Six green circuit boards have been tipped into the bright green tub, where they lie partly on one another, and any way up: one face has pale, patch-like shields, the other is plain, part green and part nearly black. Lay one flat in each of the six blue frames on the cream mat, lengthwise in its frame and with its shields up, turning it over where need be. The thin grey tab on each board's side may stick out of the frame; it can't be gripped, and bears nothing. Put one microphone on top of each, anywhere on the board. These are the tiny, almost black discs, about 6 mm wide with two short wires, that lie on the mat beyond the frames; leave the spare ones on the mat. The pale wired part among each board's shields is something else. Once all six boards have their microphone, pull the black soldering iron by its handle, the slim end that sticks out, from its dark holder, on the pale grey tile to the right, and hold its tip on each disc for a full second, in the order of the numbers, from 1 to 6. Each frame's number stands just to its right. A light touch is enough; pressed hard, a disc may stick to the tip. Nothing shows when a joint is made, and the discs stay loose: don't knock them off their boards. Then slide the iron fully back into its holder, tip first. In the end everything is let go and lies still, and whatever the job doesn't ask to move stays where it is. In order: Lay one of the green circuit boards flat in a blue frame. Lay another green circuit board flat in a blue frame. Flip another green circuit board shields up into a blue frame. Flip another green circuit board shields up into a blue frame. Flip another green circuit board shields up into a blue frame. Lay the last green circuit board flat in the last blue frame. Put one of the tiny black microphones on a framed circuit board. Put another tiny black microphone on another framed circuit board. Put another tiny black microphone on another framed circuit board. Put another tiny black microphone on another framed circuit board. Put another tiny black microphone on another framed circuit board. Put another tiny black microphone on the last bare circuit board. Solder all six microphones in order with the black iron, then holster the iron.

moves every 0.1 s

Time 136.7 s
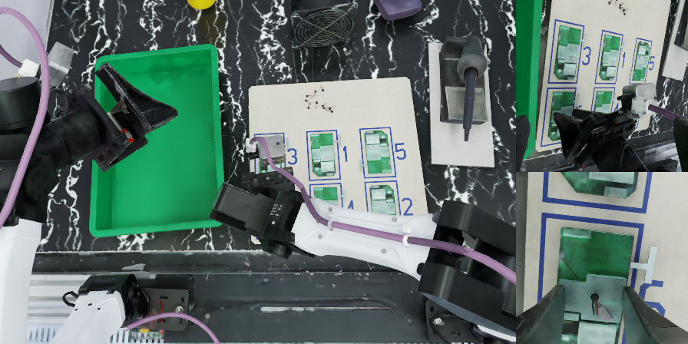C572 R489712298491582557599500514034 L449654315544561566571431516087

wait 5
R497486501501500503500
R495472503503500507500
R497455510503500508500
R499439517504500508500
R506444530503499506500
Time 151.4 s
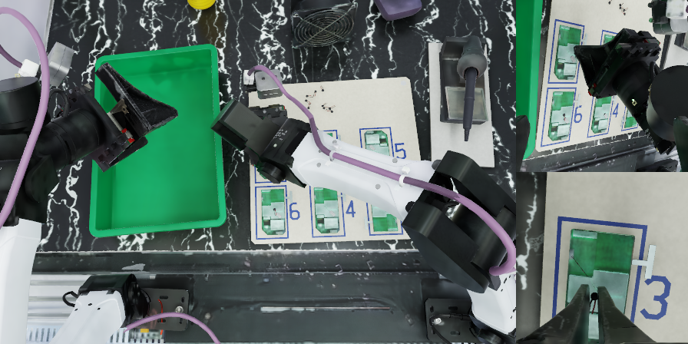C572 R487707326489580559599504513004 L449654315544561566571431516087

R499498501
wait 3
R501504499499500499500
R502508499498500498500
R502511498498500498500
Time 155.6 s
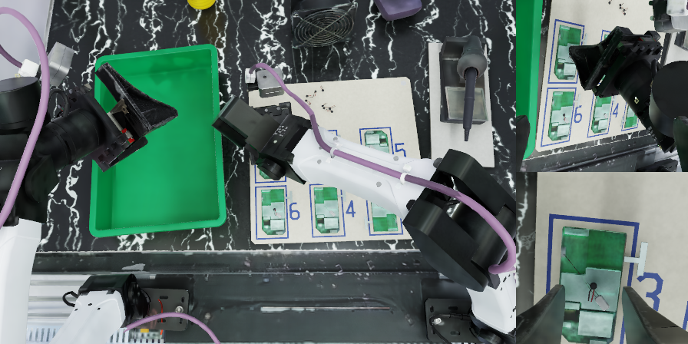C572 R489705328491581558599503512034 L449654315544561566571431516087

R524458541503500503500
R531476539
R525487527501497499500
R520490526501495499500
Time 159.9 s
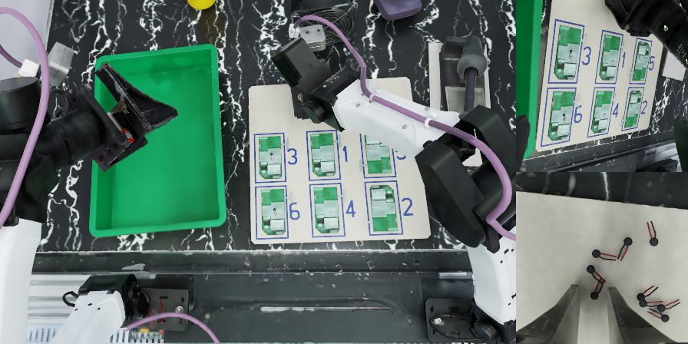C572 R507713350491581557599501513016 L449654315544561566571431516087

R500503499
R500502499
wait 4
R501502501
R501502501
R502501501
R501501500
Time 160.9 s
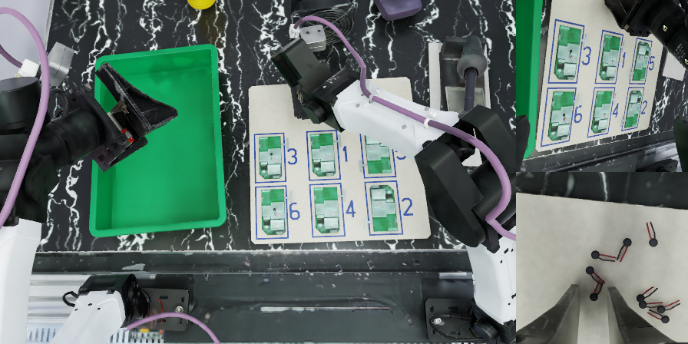C572 R508714350492581558599501513016 L449654315544561566571431516087

hold
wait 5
R501501499499499499490
R501501499499500499490
R500501499499499500494
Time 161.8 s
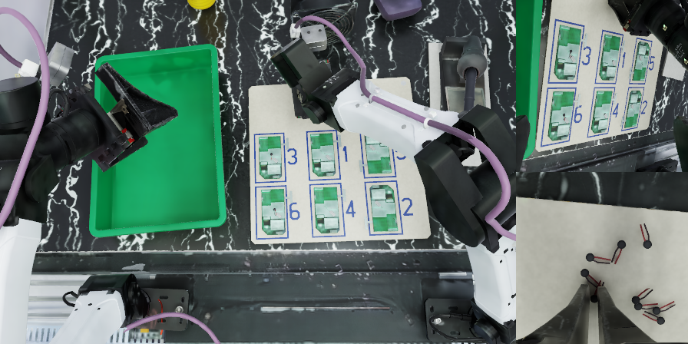C572 R508714351493581558599500512004 L449654315544561566571431516087

R498501498
R498501498
R498501498
R498501498
R498501498
R498501498
R498501498
R498501498
R498501498
R498501498
R498501498
R497487501501499502500
R496472503504500504500
R496454497504500505500
R496436491505500505500
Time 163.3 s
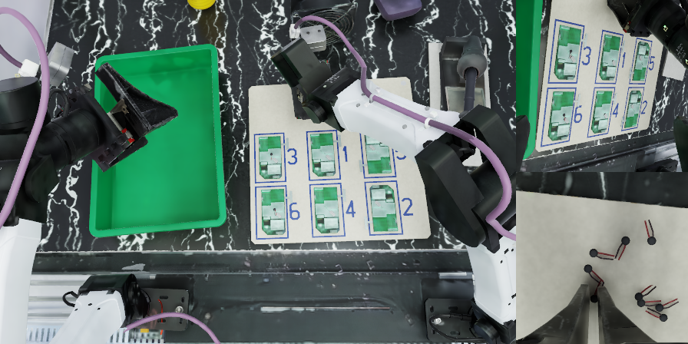C572 R508713349492582556599500513004 L449654315544561566571431516087

R498436478505501505500
R499438471508502505500
R499451462508502505500
R505470454506503503500
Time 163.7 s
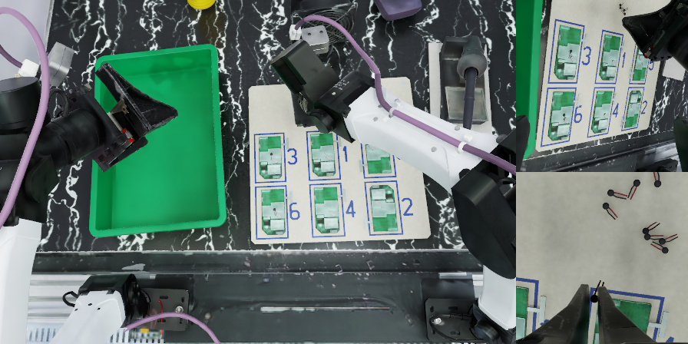C572 R507702339487582556599504516004 L449654315544561566571431516087

R509481455505505502500
R511482459506506502500
R508478477508506502500
R507475479509506503500
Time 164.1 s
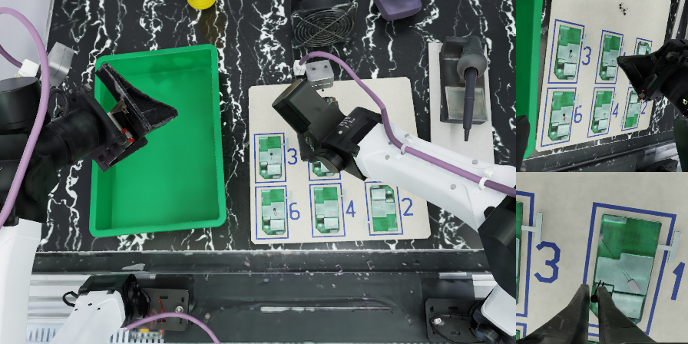C572 R508702324487584553598504517004 L449654315544561566571431516087

R508475476509507503500
R511479466509507502500
R508479476509506502500
R508480477509506502500
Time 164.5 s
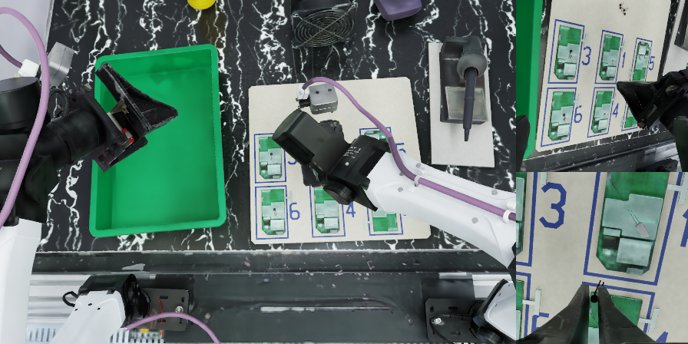C572 R509701313486583553598505517004 L449654315544561566571431516087

R510484476508507502500
R513487470508507502500
R511486475508506502500
R509491487508507502500
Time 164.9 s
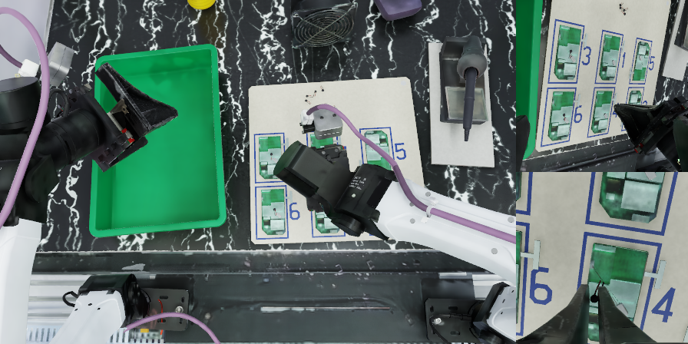C572 R510701302486584553598505517004 L449654315544561566571431516087

R509497497508507502500
R509503500508507501500
R507503501509506502500
R502498504510505504500
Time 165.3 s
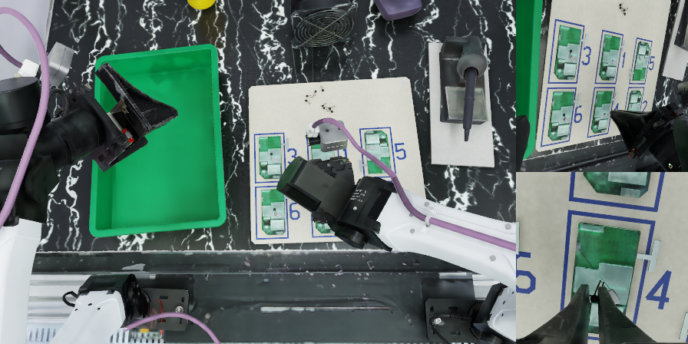C572 R513706299489585552599503515004 L449654315544561566571431516087

R500496507510505504500
R500494508510505504500
R499494508510505504500
R500496507509505503500
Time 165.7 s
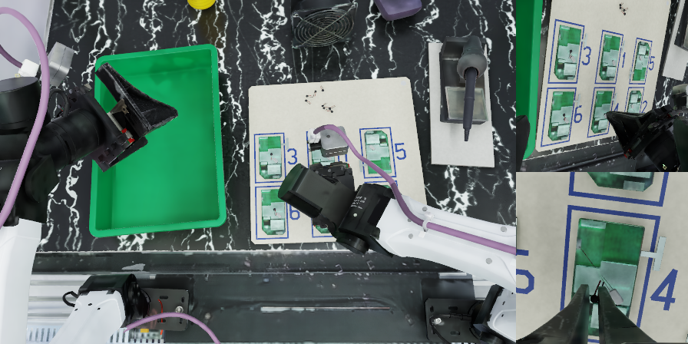C572 R513708297488584553599504515004 L449654315544561566571431516087

R501496507509504503500
R501494509509504503500
R502493510509504502500
R502491510509504502500
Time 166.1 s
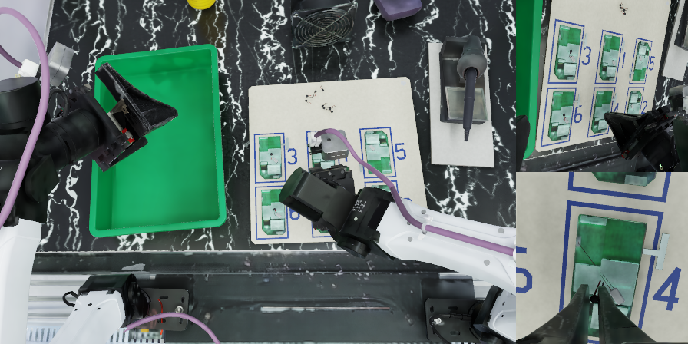C572 R513709297488584553599505515004 L449654315544561566571431516087

R501490510509504502500
R502491510509504502500
R502490509508504502500
R501490508506503502500
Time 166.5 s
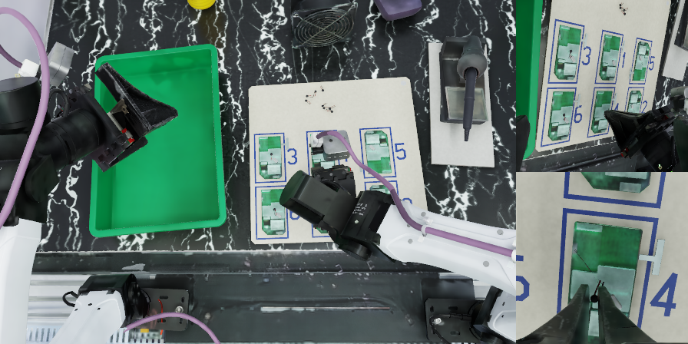C572 R513709298489581557599505513004 L449654315544561566571431516087

R500490506505502502500
R499493504503501501500
R500497501
hold
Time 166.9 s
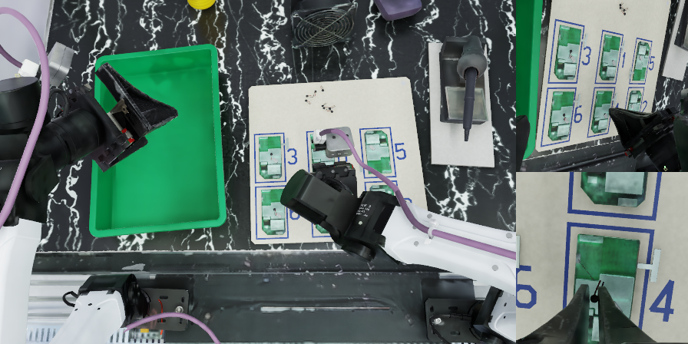C572 R513706300488579561599506511004 L449654315544561566571431516087

R500502499
R500502498
R500502499
R500502499
R500502499
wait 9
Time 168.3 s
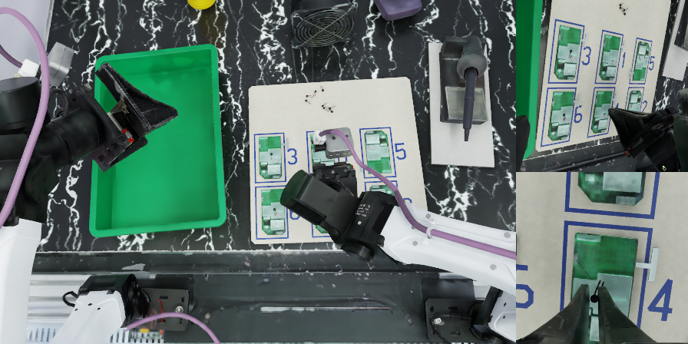C572 R513707300489579560599505511004 L449654315544561566571431516087

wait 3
R500503499499500499500
R502507499498500498500
R502510499498500497500
R502509499498500497500
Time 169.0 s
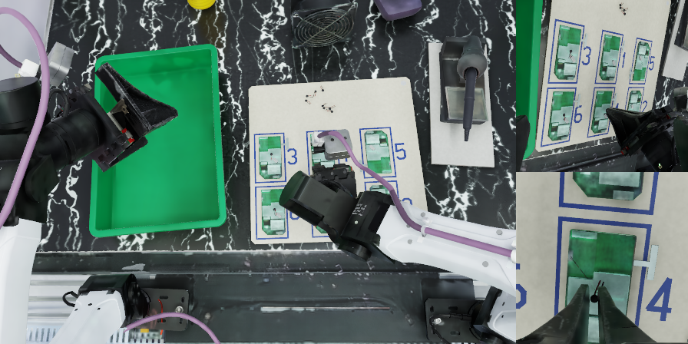C572 R514709299491581559599503511004 L449654315544561566571431516087

R502508499
R502507499498500498500
R502508500
R502507500499500498500
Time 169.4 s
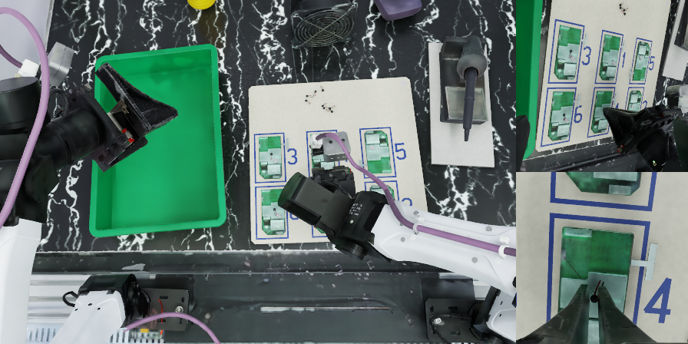C572 R515712298493582557599501512004 L449654315544561566571431516087

R501504500
hold
hold
hold
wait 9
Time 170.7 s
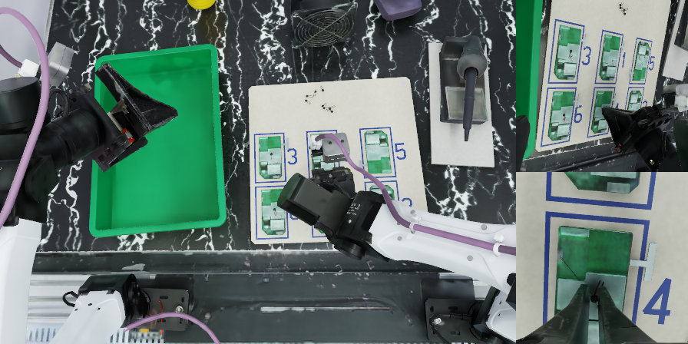C572 R515712298493582557599500512004 L449654315544561566571431516087

R500499501500501500530
R500499501500501500530
R500499501500501500523
hold
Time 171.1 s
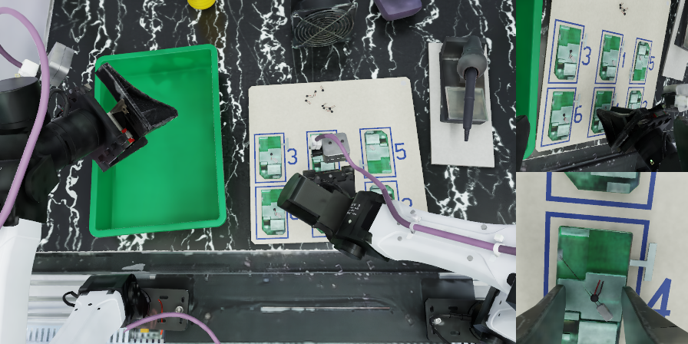C572 R515712298493582557599500512033 L449654315544561566571431516087

hold
hold
hold
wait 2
R497486502503500504500
